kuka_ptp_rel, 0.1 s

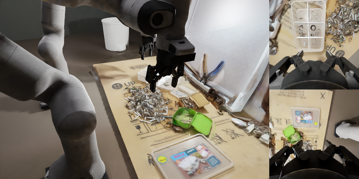R joints 0 -39 0 -153 0 112 45, 329 -303 302, -3 1 -100, -100 1 3, 85. L joints -14 15 12 -117 -4 132 19, 589 277 175, 0 0 -100, -90 -44 0, 85. Camera -20 -766 647, 38 76 -53, 90 -44 0

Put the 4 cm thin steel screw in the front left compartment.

END
